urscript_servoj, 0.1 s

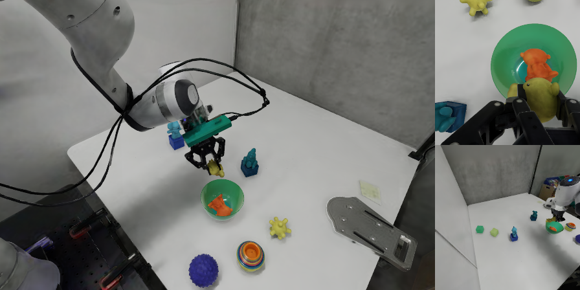R joints 3 23 -3 -127 -46 144 -29, 541 -66 184, 4 -44 -90, -93 31 -19, 33. Camera 195 -399 750, 53 49 -69, 69 -72 2
servoj([0.0533, 0.4066, -0.0507, -2.2173, -0.7986, 2.5068, -0.4995])
rq_move(160)

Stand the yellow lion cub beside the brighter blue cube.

servoj([0.0610, 0.4550, 0.0225, -2.1125, -0.6415, 2.3871, -0.5197])
rq_move(254)
